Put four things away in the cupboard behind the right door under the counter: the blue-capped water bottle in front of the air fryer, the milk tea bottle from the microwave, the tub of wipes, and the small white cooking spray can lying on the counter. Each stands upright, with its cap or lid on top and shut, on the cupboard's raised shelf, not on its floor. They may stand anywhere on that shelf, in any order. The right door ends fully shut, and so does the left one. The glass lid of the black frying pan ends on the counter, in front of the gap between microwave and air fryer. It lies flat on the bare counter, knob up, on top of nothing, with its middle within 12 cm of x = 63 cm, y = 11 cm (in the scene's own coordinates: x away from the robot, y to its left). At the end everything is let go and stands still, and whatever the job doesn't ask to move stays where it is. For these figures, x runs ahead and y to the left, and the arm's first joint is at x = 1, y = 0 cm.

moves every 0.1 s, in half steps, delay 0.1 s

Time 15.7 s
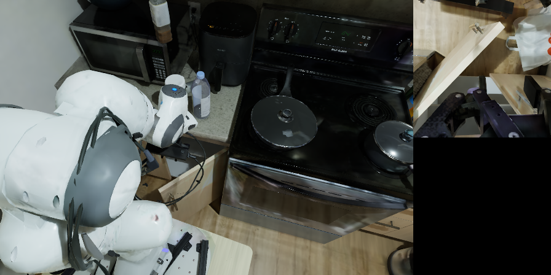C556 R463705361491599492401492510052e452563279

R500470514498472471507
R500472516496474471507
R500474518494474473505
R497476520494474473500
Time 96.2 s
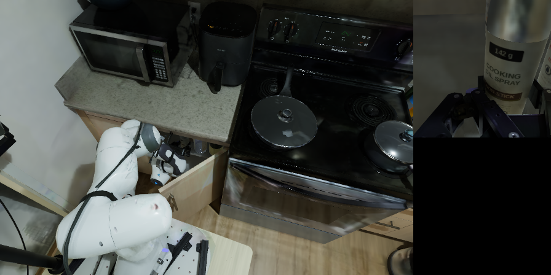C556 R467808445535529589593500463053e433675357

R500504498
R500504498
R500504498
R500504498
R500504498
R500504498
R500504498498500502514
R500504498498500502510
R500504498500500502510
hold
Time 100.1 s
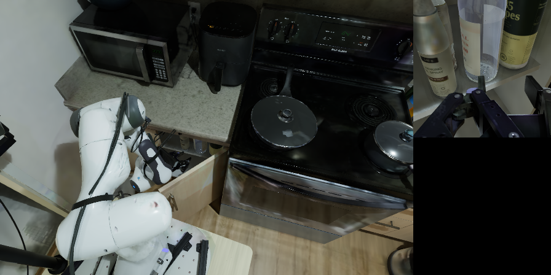C556 R473789409561541568575500434052e425643361

R501498496
hold
hold
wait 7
R494458481490502513484
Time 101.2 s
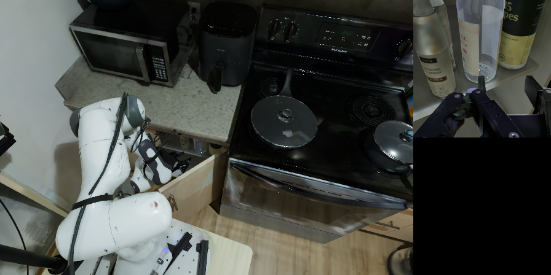C556 R473789409561541568575500433052e426637360

R489418462478504525484
R491386448471506534470
R499394445473506533480
R501416434474506529463
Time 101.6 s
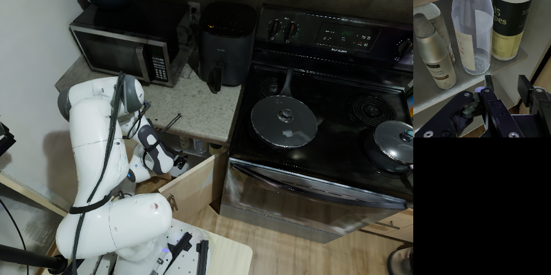C556 R471768398551566555571504429023e434610353

R499418429474506527472
R506418424474506529482
R517424422474508529492
R524448427477508523500
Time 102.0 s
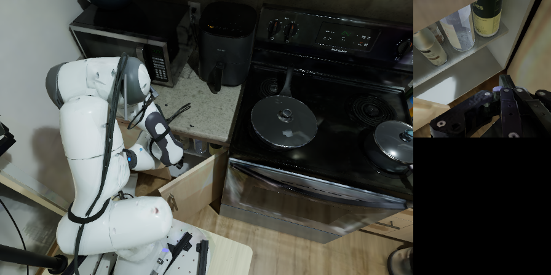C556 R472753383540583540566504425000e443591343

R520462440481506520500
R518472442483504518500
R515482462490502513500
R521488460491504509500
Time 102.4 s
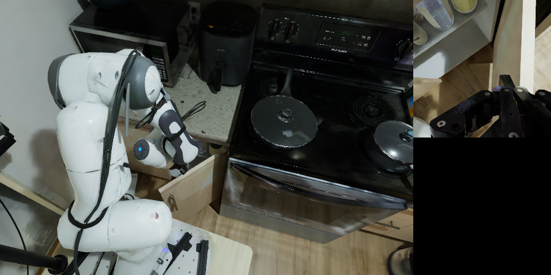C556 R476746372531591528562503422000e451583336

R519500446487506510500
R529498431484506514500e551494483
R526494459490504511500e549492482
R518520470491502507500
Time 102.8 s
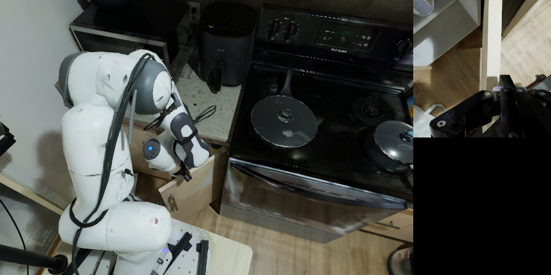C556 R481746360524595519559501419000e458583335

R504550472489502505500
R501552478491502505500
R499534506498498502500e534526519
R486520526502492502500e527514506
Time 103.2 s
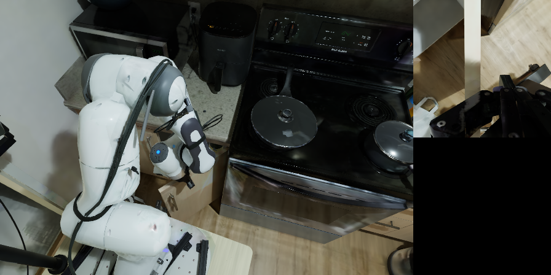C556 R481754357522597514559498419000e463587338

R480518526502492498500
R480514526504492499500
R477502535506492497500
R477498539506490497500
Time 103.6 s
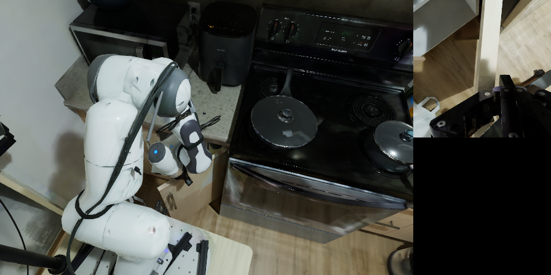C556 R476756363522596518564500423000e464589339

R479498540507490495500
R478500541507488495500e494502503
R474500555512484489500e489504505
R473502565514482486500
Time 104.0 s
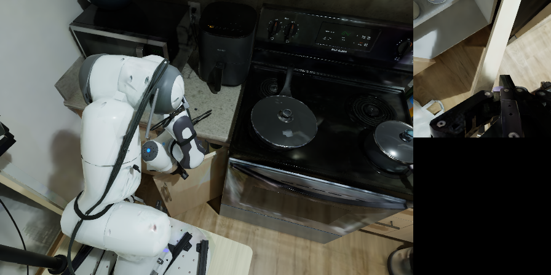C556 R472756372525593526571500429000e460589340

R480502544511488491500
R482504544513490490500
R493504554518486484500
R483506568523482481500
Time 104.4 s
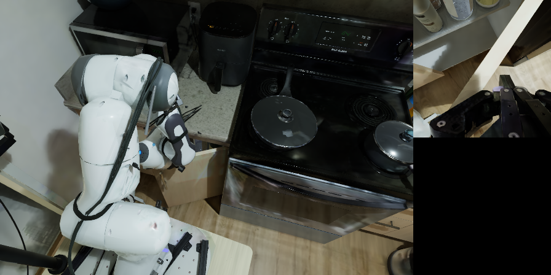C556 R469755383531587539578500437000e456590342

R478510572525482481500
R491506551518490488500
R498508548517490490500
R502508561522486487500
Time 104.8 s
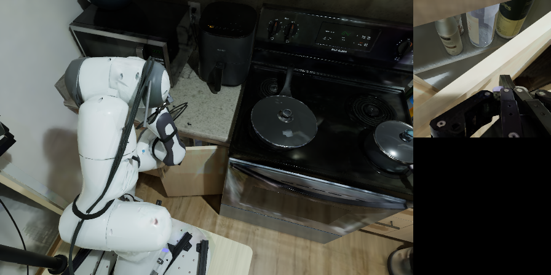C556 R466756394536576554584500445000e451594346

R497512550519490490500
R494516544517490492500
R503506551517488490500
R505506539513492494500
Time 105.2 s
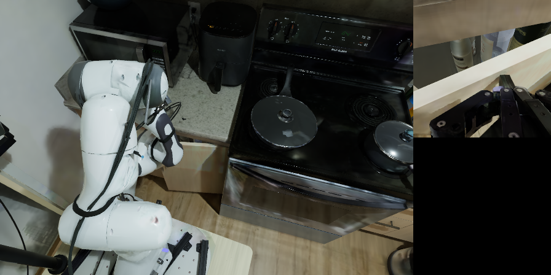C556 R466758406536563568588500453000e449600350

R502510533513494496500
R502506531513492494500
R504508529513492494500
R503510521506496497500
